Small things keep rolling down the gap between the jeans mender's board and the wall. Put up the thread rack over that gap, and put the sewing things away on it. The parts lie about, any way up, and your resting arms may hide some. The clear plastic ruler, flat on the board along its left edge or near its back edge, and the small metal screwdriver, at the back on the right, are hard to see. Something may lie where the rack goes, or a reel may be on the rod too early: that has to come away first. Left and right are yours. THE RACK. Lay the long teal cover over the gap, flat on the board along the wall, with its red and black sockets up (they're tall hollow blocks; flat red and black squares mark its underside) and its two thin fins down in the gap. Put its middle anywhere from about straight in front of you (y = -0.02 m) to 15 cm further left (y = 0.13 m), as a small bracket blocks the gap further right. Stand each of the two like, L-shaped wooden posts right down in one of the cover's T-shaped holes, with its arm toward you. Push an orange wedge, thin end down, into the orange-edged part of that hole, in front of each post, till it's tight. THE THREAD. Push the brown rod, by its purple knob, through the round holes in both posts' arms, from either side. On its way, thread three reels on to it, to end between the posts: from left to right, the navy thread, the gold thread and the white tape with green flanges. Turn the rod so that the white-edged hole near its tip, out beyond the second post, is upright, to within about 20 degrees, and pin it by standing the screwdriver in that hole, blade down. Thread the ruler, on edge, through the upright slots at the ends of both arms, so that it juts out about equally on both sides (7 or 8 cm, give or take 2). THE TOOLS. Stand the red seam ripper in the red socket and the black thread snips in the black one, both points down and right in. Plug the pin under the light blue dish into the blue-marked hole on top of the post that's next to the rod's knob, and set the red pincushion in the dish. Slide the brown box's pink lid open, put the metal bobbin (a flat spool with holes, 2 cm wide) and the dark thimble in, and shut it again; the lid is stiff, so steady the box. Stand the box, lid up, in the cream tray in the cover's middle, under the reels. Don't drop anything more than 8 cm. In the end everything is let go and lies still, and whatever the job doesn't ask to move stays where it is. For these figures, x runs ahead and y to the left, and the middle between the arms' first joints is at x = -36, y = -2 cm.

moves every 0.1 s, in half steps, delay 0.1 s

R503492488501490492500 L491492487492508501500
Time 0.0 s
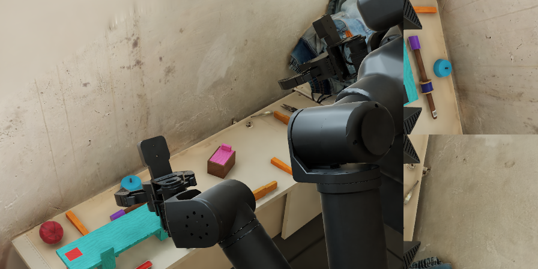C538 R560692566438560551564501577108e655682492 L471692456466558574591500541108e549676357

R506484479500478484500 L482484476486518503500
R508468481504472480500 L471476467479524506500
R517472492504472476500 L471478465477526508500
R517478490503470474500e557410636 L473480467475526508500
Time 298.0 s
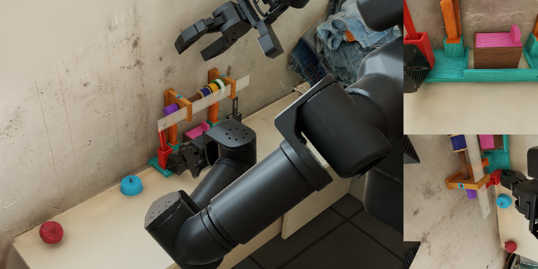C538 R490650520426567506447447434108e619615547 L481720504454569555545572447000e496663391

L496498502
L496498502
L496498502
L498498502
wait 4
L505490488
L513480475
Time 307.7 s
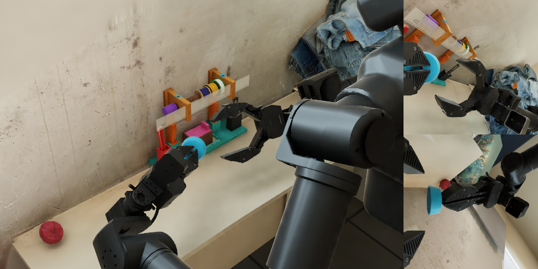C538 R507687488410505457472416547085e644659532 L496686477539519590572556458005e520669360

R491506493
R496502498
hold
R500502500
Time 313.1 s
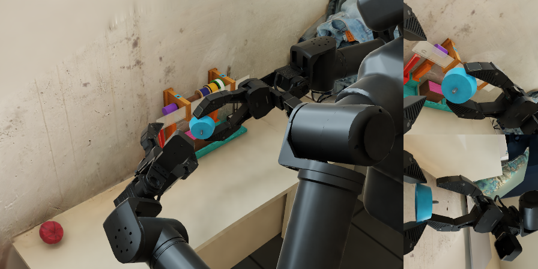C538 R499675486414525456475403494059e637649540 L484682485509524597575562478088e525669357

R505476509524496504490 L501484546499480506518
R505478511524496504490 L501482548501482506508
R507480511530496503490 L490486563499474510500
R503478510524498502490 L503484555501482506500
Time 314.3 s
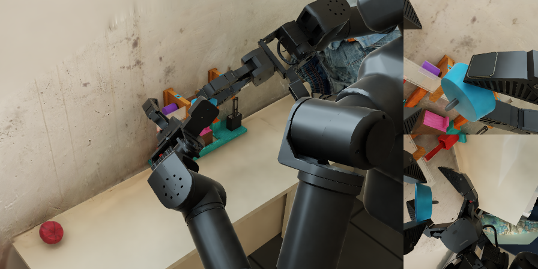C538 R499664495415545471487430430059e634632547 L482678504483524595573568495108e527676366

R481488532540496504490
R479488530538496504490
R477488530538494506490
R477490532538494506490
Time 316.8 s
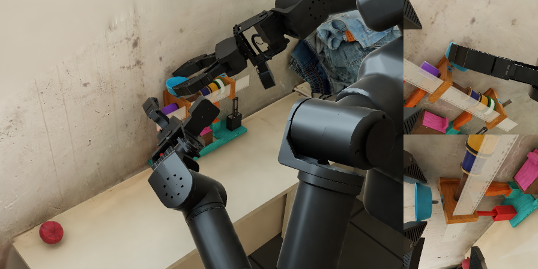C538 R484665516413550499501500400059e619620547 L482678504483524596573568496108e527676366

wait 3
R500502502
R500502504
R500504502
R500506502
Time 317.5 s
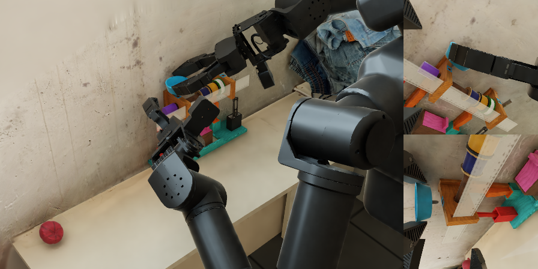C538 R484665517413550499501500400059e618620547 L482678504483524596573568496108e527676366

R500510500
R500514500
R500516500
R500518500
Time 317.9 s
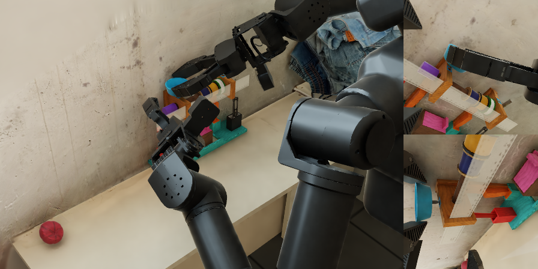C538 R484667517413549499501500400059e618621546 L482678504483524596573568496108e527676366

R500514500
R502514500
R502514500
R502514500
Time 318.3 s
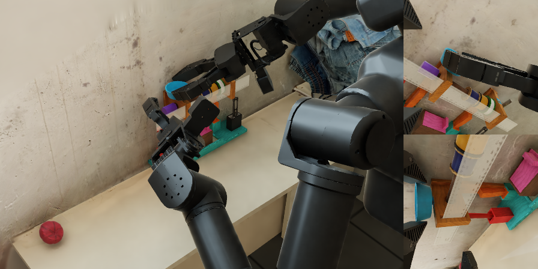C538 R484670517413549499501500400059e618622546 L482678504483524596573568496108e527676366

R500508500
hold
hold
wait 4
L508500485493498505478
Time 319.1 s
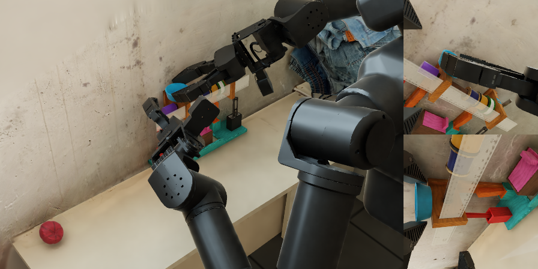C538 R484670517413549499501500400059e618622546 L482678504483524596573568496108e527676365

L515502467487498511478
L523502454480496516460
L521504448474494519462
L511502453472496521460
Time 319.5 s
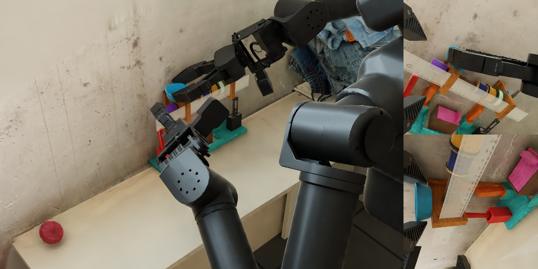C538 R484670517413549499501500400059e618622546 L485679495475535590565575489069e527672359

L494504455472494523463
L478506462472494523460
L477506470472496521464
L466506477474494521467
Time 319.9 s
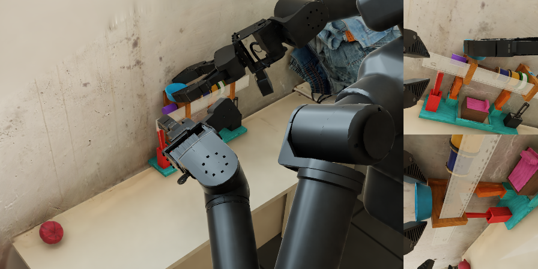C538 R484670517413549499501500400059e618622546 L481680487465547581554581477026e522667355

L464504482474494521480
L460506502472494521492
L456504522472496521500
L464508539480498516500
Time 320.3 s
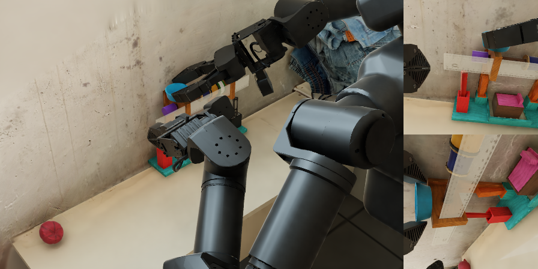C538 R484670517413549499501500400059e618622546 L471681486451556567541582461000e509662361

L476510542487498511500
L487510533491498505500
L498506524
L504506517
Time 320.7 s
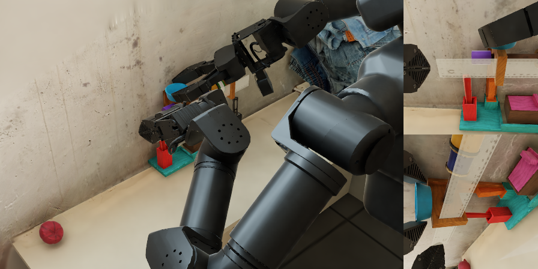C538 R484670517413549499501500400059e618622546 L467682492447557563537582457000e502663371

L509506513
L509504509
L509502509
L509504509
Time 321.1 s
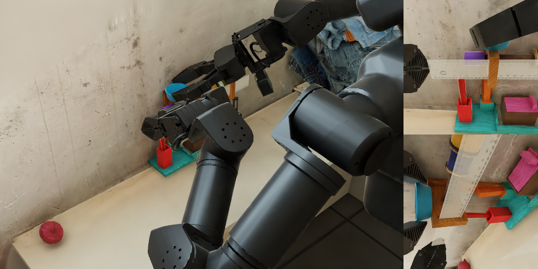C538 R484670517413549499501500400059e618622546 L469682494447557563537582457000e503665375

L511504509
L511504509
L511502509
L511502509
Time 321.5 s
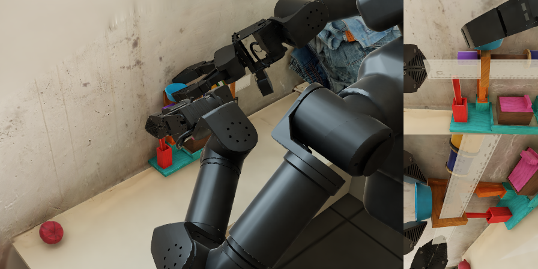C538 R484670517413549499501500400059e618622546 L471682496447557563537582457000e503666377

L508504505
L502504502
hold
hold
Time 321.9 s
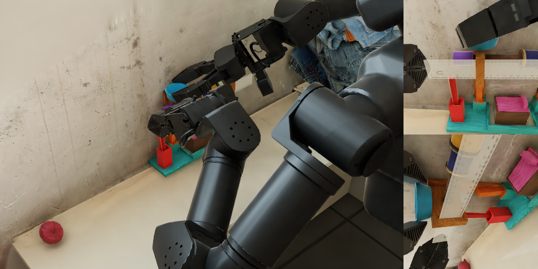C538 R484670517413549499501500400059e618622546 L472682497447557563537582457000e503667378

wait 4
R500500500500500500516
R500500500500500500516
R500500500500500500513
R498492500500498502506
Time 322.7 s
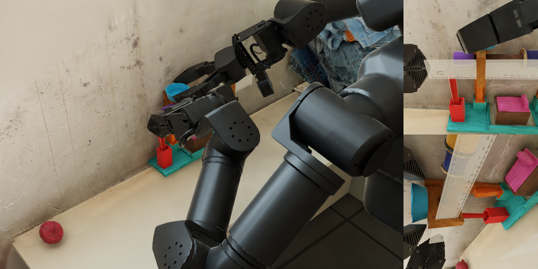C538 R484672517414550499501500400073e618623546 L472683497447557563537582456000e503667378

R498490500
R498494500
R498496502
R500496500
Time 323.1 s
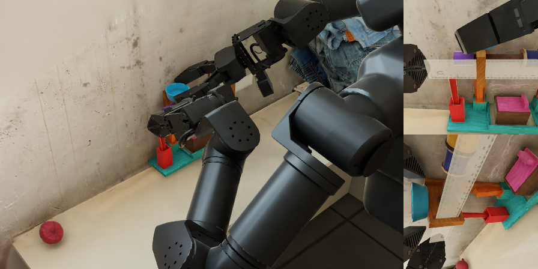C538 R484672517413550499501500400074e619622546 L472683497447557563537582456000e503667378

hold
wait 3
R506490499 L487500485
R514480499 L477500472
R522470500 L460498456496502504514
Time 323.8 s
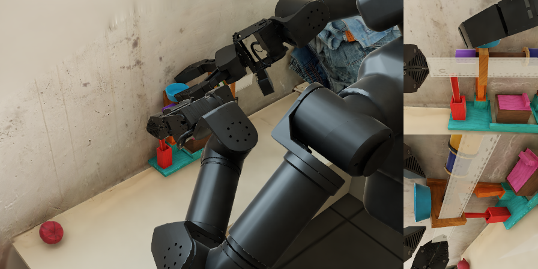C538 R485669517413550498502500400074e620621547 L470683494448558562538581456000e503664374

R526466501 L453502447494506503509
R520474500 L458498458495504506507
R514480499 L458504460485508507518
R514486497 L456516457477516508517
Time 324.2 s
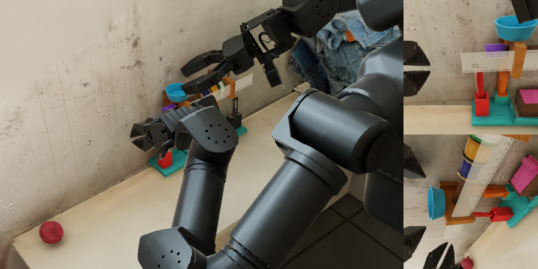C538 R489664517413550499502500400074e623619548 L463685486451562561534578448011e500655364

R510488499 L453506463483510510513
R504496498 L457510464479512508519
L456518459473518509516
L440512454471518513525
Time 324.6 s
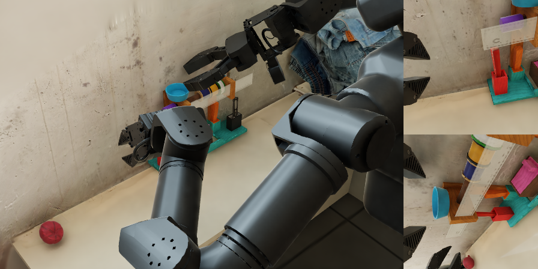C538 R490662517413549499501500400074e624618548 L455688479453568557525572435031e496644359

L448516455469520511518
L450514457469520511524
L450514457469518511517
L452516457469520511524
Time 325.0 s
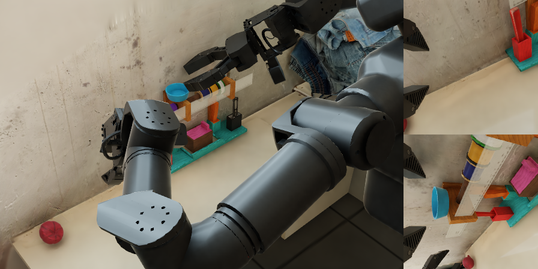C538 R490662517413550499501500400074e624618548 L444691469456577546507554416061e491629358

L452516459469520511517
L452516459471520509518e470372539
L453514463473520509511e469348553
L441512448467524513506e468324561
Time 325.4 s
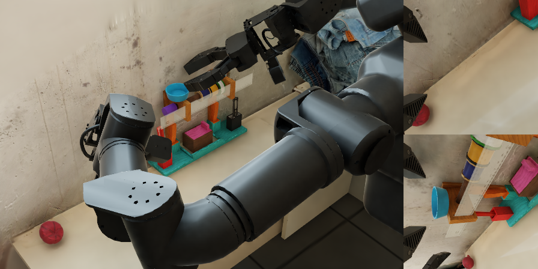C538 R490662517413550499501500400074e624618548 L439695464457582538494540408080e488624361

L426516432458526514500e469316573
L419520426456526516500e469308587
L415520423454528516500e468300599
L432514439465522513500e472302596
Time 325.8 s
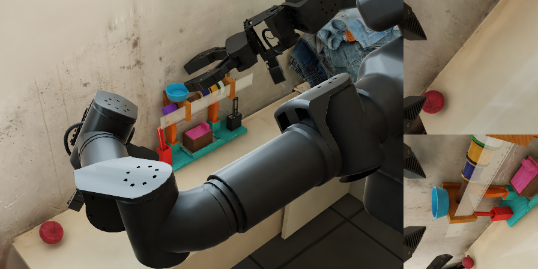C538 R490662517413550499501500400074e624618548 L431698457456585529480523405084e486620364

L435516445469518511500e474302600
L441520450473516509500e476306602
L443520452477514510500e480316602
L443516448479510510500e484328597
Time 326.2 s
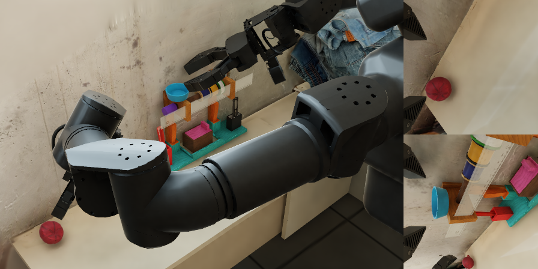C538 R490662517413550499501500400074e624618548 L426703454457587523469510405084e482612372

L438510437479506512500e491346586
L424500418480498514500e500376562
L424494416484494515500e505420535
L455498451493496509500
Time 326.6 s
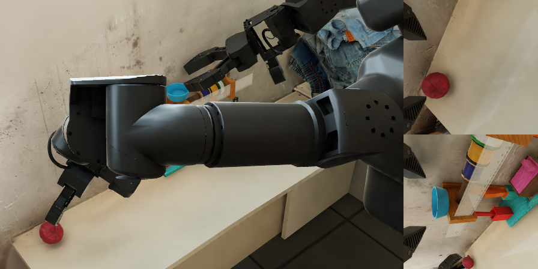C538 R490662517413550499501500400074e624618548 L421706450455587519465502406084e480599382

L493514491
L496514500
L496512502
L498506504
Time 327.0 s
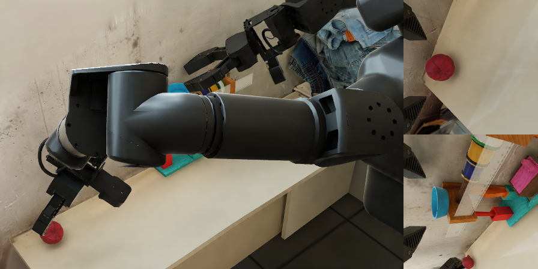C538 R490662517413550499501500400074e624618548 L417708445453587517467500406084e480596383

L500502504
hold
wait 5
L496518504
L491534505
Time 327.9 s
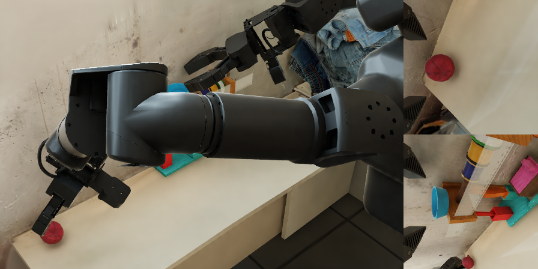C538 R490662517413550499501500400074e624618548 L416709447453586517466500406084e480598384

L494528499
L496524500e495536491
L494522503e495540489
L496524500
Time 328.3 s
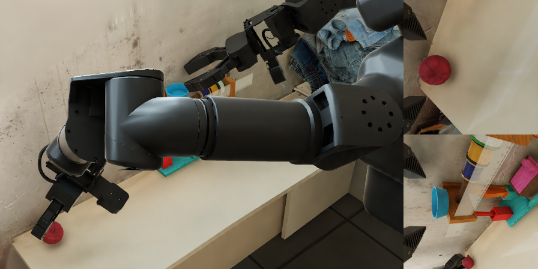C538 R490662517413550499501500400074e624618548 L415714447453586517466500406084e479601386

L496520500
L498512498
L498508500
L496510500
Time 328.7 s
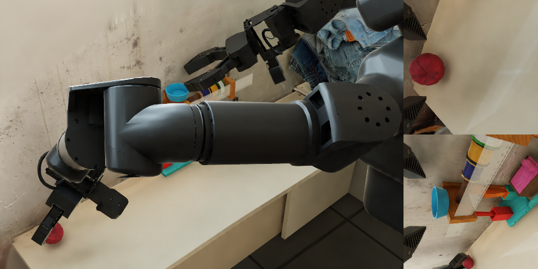C538 R490662517413550499502500400074e624618548 L414717447453587517466500406084e478604387

L496514500e498516502
L496516500e498518502
L498512498
L498506496498500498460
